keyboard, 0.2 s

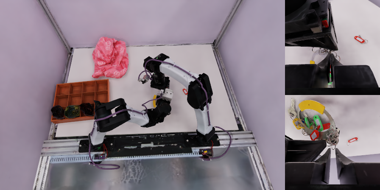R 143 837 469, 15 99 -6, 31 1 95, 14. L 134 848 444, 29 16 94, 95 3 -30, 2. Camera 947, 0 89 47, 100 0 0

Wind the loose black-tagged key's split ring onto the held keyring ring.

R> x1 L> x2
